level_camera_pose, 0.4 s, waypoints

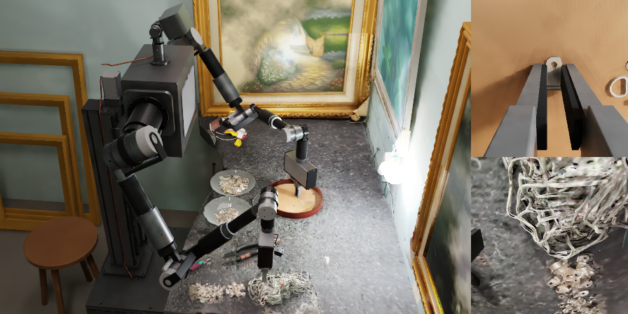R 94 1203 1141, -1 100 0, -10 0 -99, 82. L 248 1274 1602, 0 100 0, 50 0 -86, 7. Camera 1287, 0 56 83, 100 0 0
R523801535499600500490500401082 L562818651500600500550500414007

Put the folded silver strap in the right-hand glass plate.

L562817651500600500550500414000
